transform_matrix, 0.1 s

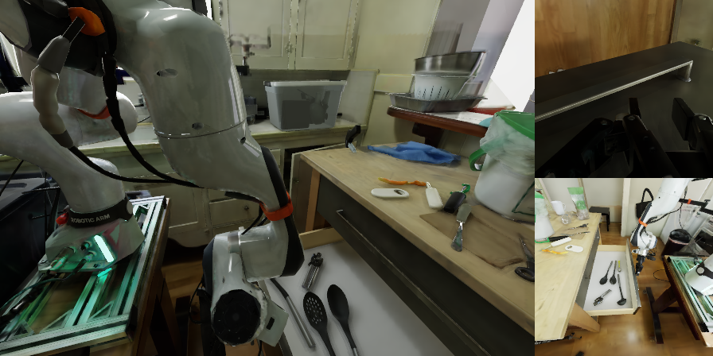R 343 -149 -263, 16 59 -79, -7 81 59, 36. Camera 278 -541 317, 24 86 -44, 97 -25 2
matrix: -0.985 -0.065 0.158 0.343 0.041 0.806 0.591 -0.149 -0.166 0.589 -0.791 -0.263; gripper: 0.036

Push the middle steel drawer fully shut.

matrix: -0.985 -0.066 0.160 0.344 0.042 0.806 0.590 -0.149 -0.168 0.588 -0.791 -0.262
